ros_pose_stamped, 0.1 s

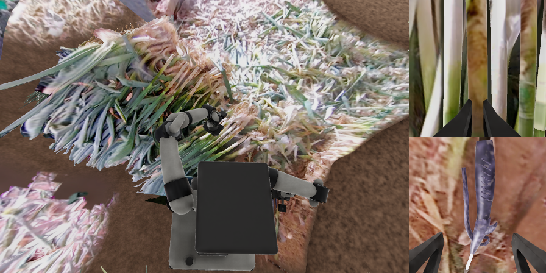R 133 -420 108, -1 0 -100, 7 100 -1, 67. L 410 -3 432, 3 -18 -98, -58 -80 13, 10. Camera -199 39 1558, 46 1 -89, 3 -100 0
right_pose: {position: {x: 0.1332, y: -0.4205, z: 0.1083}, orientation: {x: -0.034, y: -0.999, z: 0.003, w: 0.007}}
right_gripper: {position: 0.0668}
left_pose: {position: {x: 0.4098, y: -0.0031, z: 0.4317}, orientation: {x: 0.949, y: -0.302, z: 0.041, w: 0.083}}
left_gripper: {position: 0.0099}

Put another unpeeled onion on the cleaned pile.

right_pose: {position: {x: 0.1334, y: -0.4206, z: 0.1083}, orientation: {x: -0.034, y: -0.999, z: 0.003, w: 0.007}}
right_gripper: {position: 0.0679}
left_pose: {position: {x: 0.4096, y: -0.0046, z: 0.4244}, orientation: {x: 0.949, y: -0.302, z: 0.039, w: 0.081}}
left_gripper: {position: 0.0061}
